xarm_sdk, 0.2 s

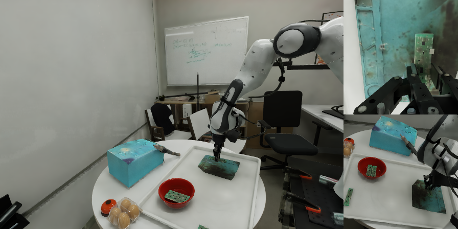R 540 -131 65, 3 1 -100, -4 100 1, 25. Camera 302 740 590, 50 -82 -27, -86 -51 -5
arm.set_servo_cartesian([539.8, -130.6, 64.5, 179.5, 1.7, -177.7])
arm.set_gripper_position(247)

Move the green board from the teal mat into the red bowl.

arm.set_servo_cartesian([540.4, -96.1, 96.4, 180.0, -0.2, -178.1])
arm.set_gripper_position(0)
